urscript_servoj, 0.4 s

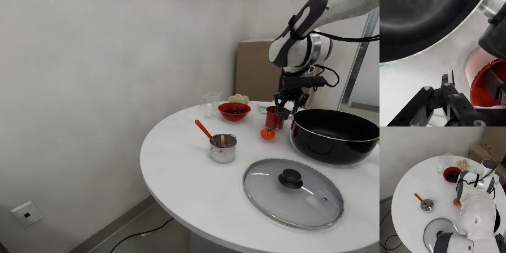R joints -9 52 -16 -78 13 129 7, 680 -267 67, -3 -1 -100, 57 82 -2, 42. Camera 161 398 412, 83 -32 -46, -39 -92 -6
servoj([-0.1623, 0.9136, -0.2807, -1.3676, 0.2342, 2.2442, 0.1296])
rq_move(129)

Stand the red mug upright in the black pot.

servoj([-0.1856, 0.9434, -0.2611, -1.3328, 0.2495, 2.2582, 0.1155])
rq_move(248)
